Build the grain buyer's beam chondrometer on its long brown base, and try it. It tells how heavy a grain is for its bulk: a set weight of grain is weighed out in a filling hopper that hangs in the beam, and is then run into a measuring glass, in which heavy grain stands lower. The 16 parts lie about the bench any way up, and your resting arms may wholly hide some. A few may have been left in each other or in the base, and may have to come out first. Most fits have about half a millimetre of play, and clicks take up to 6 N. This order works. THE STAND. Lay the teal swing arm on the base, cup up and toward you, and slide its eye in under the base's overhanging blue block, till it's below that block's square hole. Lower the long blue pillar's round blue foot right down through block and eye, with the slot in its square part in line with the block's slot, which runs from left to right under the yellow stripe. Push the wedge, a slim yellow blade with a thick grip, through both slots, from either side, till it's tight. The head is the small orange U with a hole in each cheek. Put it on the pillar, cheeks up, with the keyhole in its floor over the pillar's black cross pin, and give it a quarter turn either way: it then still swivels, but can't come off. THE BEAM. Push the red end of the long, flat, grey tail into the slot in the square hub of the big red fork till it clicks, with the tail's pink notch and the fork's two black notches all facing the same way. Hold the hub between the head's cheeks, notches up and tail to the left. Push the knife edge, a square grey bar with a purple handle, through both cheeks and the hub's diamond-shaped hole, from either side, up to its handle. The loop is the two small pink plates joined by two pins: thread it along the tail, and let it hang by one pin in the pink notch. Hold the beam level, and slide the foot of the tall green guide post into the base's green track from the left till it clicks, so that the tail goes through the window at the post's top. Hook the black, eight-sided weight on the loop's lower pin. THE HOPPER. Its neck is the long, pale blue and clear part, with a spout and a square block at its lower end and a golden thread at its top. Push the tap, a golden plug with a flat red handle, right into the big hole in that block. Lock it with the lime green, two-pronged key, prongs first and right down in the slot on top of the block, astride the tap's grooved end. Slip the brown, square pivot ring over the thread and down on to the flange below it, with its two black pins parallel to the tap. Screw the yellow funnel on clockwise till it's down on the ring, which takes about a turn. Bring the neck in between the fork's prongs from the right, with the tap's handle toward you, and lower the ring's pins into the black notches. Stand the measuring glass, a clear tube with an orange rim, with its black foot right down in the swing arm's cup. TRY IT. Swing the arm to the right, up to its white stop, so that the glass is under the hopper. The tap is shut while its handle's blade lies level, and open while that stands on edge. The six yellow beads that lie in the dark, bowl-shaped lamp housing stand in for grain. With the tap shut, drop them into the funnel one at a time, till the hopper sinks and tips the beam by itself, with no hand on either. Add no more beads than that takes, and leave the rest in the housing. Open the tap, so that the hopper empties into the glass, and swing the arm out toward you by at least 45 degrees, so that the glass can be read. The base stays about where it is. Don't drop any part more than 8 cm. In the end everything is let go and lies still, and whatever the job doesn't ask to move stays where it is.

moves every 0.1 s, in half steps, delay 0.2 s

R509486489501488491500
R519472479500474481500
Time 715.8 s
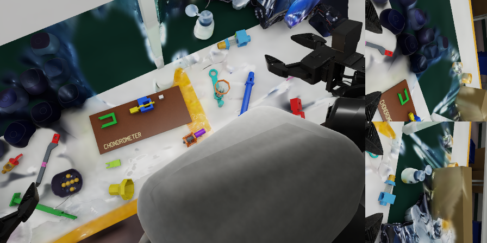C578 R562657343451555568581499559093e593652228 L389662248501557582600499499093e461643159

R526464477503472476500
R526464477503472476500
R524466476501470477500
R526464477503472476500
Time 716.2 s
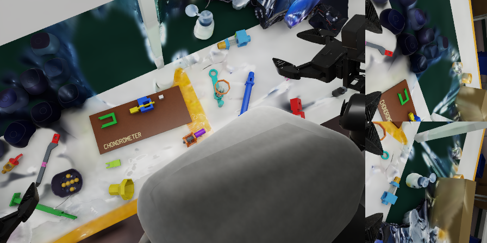C578 R564651339447561559568489572093e605647231 L389662248501557582600499499093e461643159

R526464477503472478500
R526466477502472479500
R529466478501472477500
R526466477501472477500
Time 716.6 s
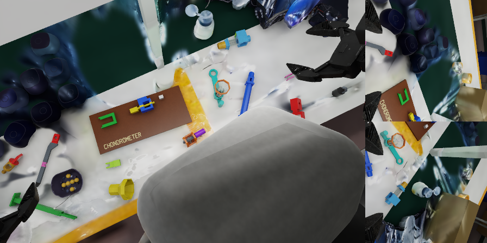C578 R568644333445569548548479585093e618639235 L389662248501557582600499499093e461643159

R527466479503472478500
R527466479503472478500e552440506
R527466479502472479500e555432508
R531466478501472477500
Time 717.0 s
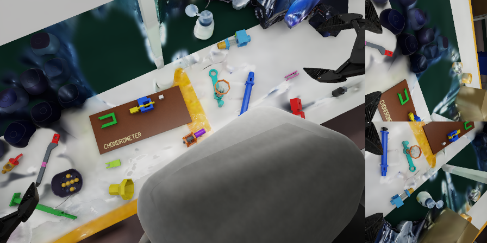C578 R573637328447577537524472593093e627631238 L389662248501557582600499499093e461643159

R529466478501474477500
R527464479503472476500e535444510
R524464478503472478500e533438506
R529464478502474479500
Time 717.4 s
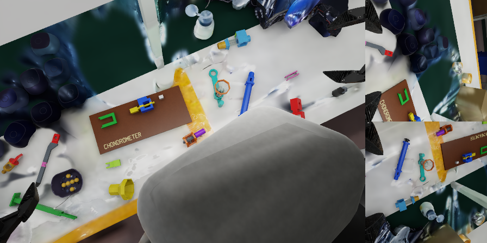C578 R578630323454585527498469595093e636620241 L389662248501557582600499499093e461643159

R526464477501472477500
R523464480502472479500
R523464480502472479500e528424495
R526464477501472477500e527414487
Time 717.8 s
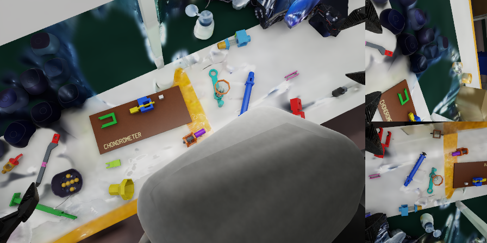C578 R582623318463591519473470591093e641610243 L389662248501557582600499499092e461643159

R525472479502474479500
R523480480502476480500
R512508486501480485500e509452482
R506534494500486487500e504464480
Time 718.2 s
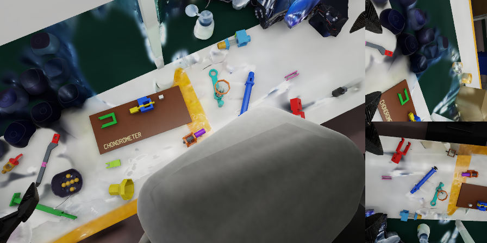C578 R587616313474596514450474583093e645596241 L389662248501557582600499499092e461643159

R499558496498494492500
R492568501
R491568499
R495540497496498499500e502472487
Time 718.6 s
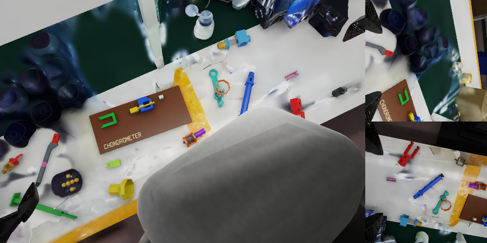C578 R587623312480597514442477578093e646590238 L389662248501557582600499499092e461643159

R495532497e503466491
R498534501
R497536499
R496530499
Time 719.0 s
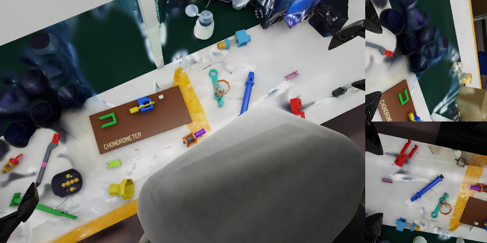C578 R586632313480597512441478578093e646587235 L389662248501557582600499499092e461643159

R496524499
R496518499
R497516499e501484496
R497514499e501482497
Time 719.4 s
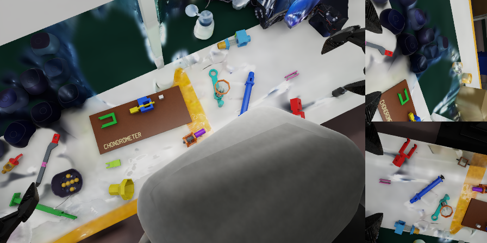C578 R585638313480597512441478578093e646586235 L389662248501557582600499499092e461643159

R499512498
R498512501
R498512501
R497508499
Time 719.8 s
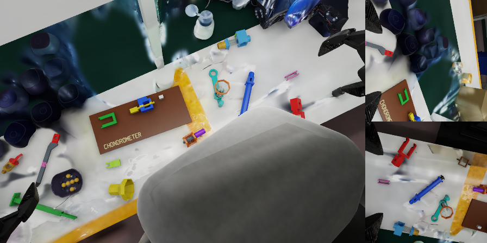C578 R585640313480597512441479578093e646584235 L389662248501557582600499499092e461643159

R497504499
hold
hold
hold
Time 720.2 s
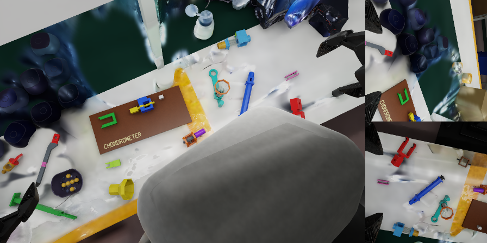C578 R585641313480597512441479578093e646584235 L389662248501557582600499499092e460643158

L502496493495504504500e495492491
L505486475484514516500e481472466
L513472454469528529500e463442436
L524464444456542539500e447414418
L541462445446554542500e432392419
L558468452443562539500e425380429
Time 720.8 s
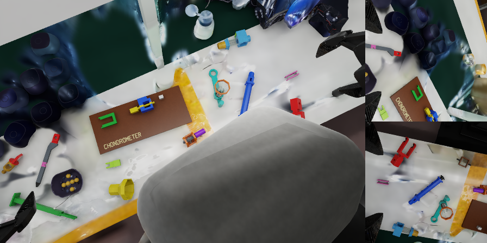C578 R585641313480597512441479578093e646584235 L390659244503566575599508488092e457638152

L567478460446566534500e425378448
L568488464450562528500e431390468
L558496471461550521500e445414484
L539498483476532512500e465446494
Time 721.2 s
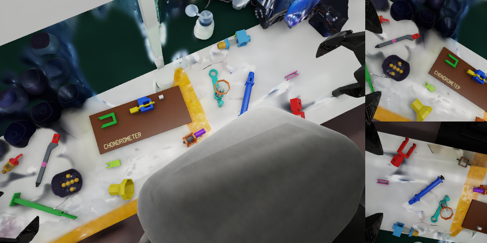C578 R585641313480597512441479578093e646584235 L403652233506592538576520438092e441613138

L517500493490514503500e485478499
L503500497
hold
hold
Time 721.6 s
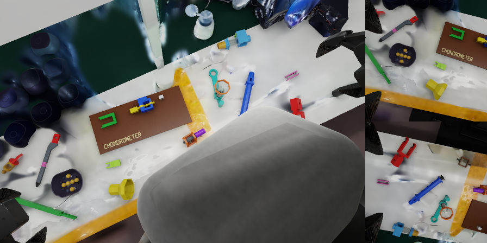C578 R585641313480597512441479578093e646584235 L409652230506597524561515422092e435603136

hold
L498502501e500504500
L496510508503498495500e499514504
L492520521509496489500e499532511
L489532533513494483500e500548519
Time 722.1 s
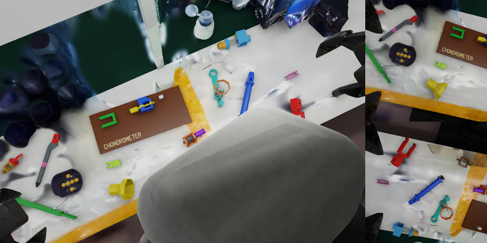C578 R585641313480597512441479578093e646584235 L409652230506597524561515422092e434604137

L491542543514492479500e498562528
L496552554517494476500e496572539
L501562569519498473500e494578548
L511570580517498469500e490580562
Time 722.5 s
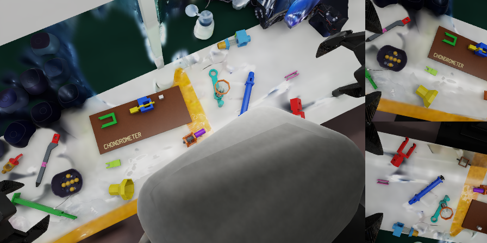C578 R585641313480597512441479578093e646584235 L407659237517593532566514426092e434614141

L522574594517502467500e488582573
L535576604515508468500e487578584
L547576613514510470500e485572591
L561572617512514473500e485564597
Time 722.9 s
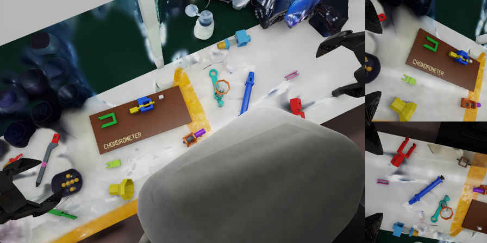C578 R585641313480597512441479578093e646584235 L409672251534584542568509427092e432628151

L571566616509520474500e485554604
L574560615506522479500e482544607
L576552608505522484500e483532604
L575544596503524489500e485522599
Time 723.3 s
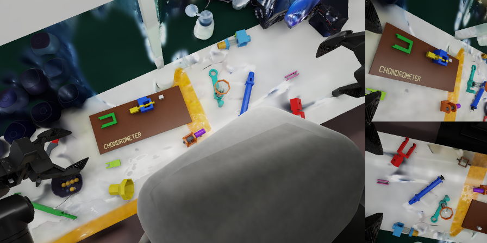C578 R585641313480597512441479578093e646584235 L422688276556571543559501420092e428641173

L569538583502524493500e486514593
L560530571501520496500e487506584
L550526558499518498500e489502571
L537520545500516500500e492498559
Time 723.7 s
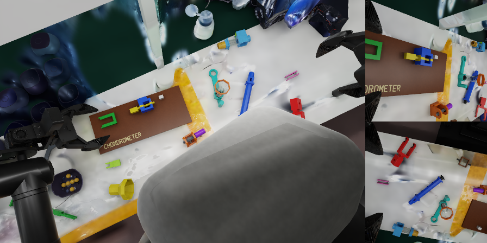C578 R585641313480597512441479578093e646584235 L436697294567566534546499411092e425646192

L525514532499510503500e493498544
L514508519499506503500e497498524
L507504508e499500511
L501502504
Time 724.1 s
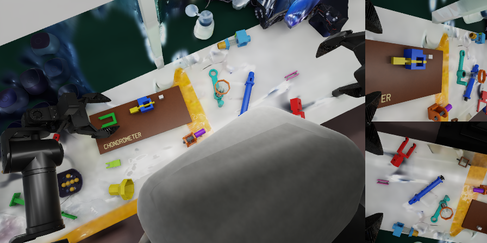C578 R585641313480597512441479578093e646584235 L443700302570566527537498407092e424645203

hold
hold
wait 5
L507504502500500500460
L511508503500500500460
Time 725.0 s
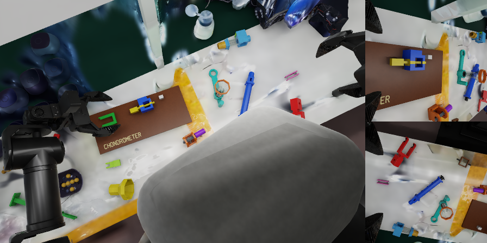C578 R585641313480597512441479578093e646584235 L443701303570566526536498407092e423645204

L514512504499500498460
L512512505499500498467
L512510505502500499481
L513510506502500499489
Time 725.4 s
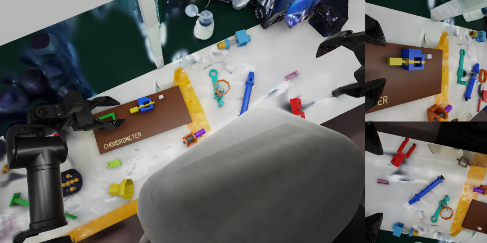C578 R585641313480597512441479578093e646584235 L445702303571566526536498407051e424646205

L512512505
L514512504
L508506504
L507506502e496498499
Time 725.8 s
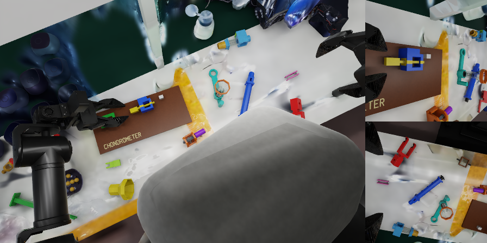C578 R585641313480597512441479578093e646584235 L447704304571565526536498407036e426647205

L508508504e496498501
L509508501
L508508504
L508508504
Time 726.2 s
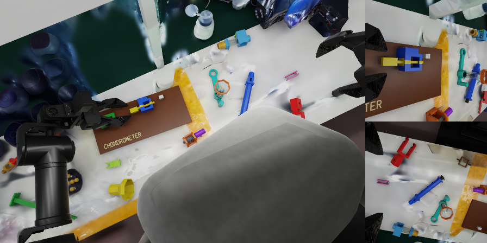C578 R585641313480597512441479578093e646584235 L449706305571565526536499407036e426647206

L505506503
L505504503
L505504503
L508506504
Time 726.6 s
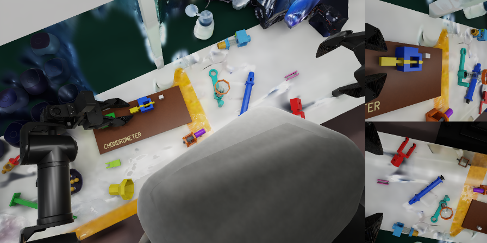C578 R585641313480597512441479578093e646584235 L451707305571565526536498407036e426647206

L505506503
L505506503
L505506503
L508504504
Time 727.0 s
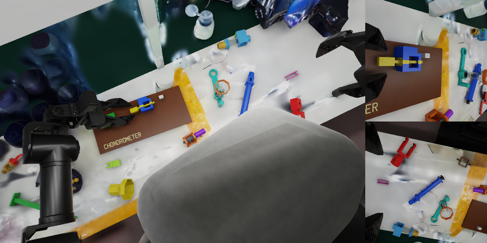C578 R585641313480597512441479578093e646584235 L452708306571565526536498407036e427647207

L506504504
L505506503
L505506503
L505504503
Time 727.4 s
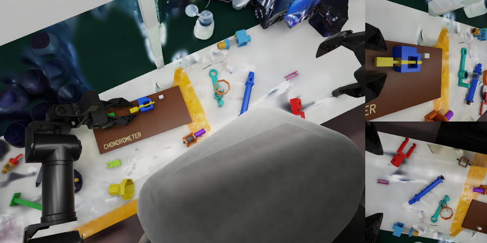C578 R585641313480597512441479578093e646584235 L453709306571565526536498407036e428648207

hold
hold
hold
hold
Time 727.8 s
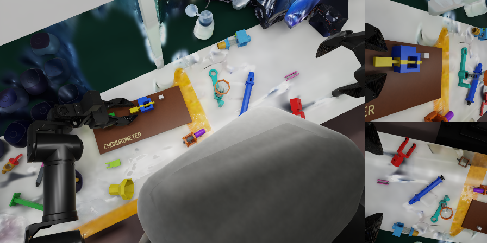C578 R585641313480597512441479578093e646584235 L454710306571565526536498407036e428648208

L500500500500500500464
L500500500500500500464
L500500500500500500474
L500500500500500500485
L500500500500500500485
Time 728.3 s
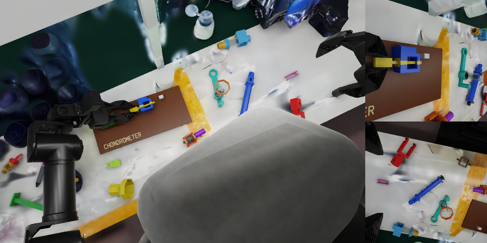C578 R585641313480597512441479578093e646584235 L454710307571565526536499407015e428648208

L500500500500500500485
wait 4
L488500495
L478500490
L480500492
L481500493
L479498492
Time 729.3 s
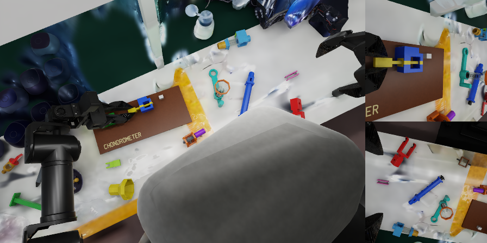C578 R585641313480597512441479578093e646584235 L452710306571565526536499407015e427647207

L480498492
L483498493
L481498493
L479500492499500503490
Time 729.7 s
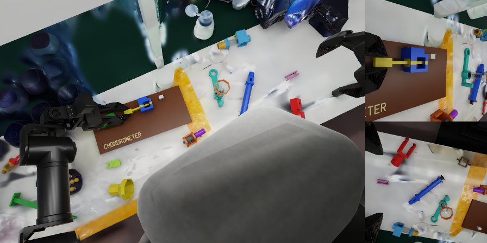C578 R585641313480597512441479578093e646584235 L449710305571565526536499407015e426647207

L484500495
L486498496
L486498494499500503490
L486498494
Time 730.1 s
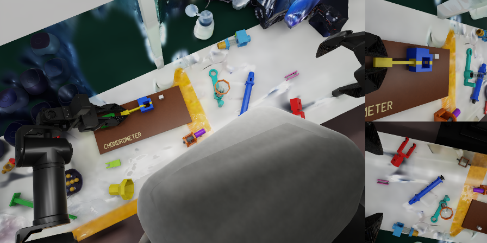C578 R585641313480597512441479578093e646584235 L446710304570566526536499407015e425646206

L488498495501500504490
L488500495
L489500497
L491500497499500503490
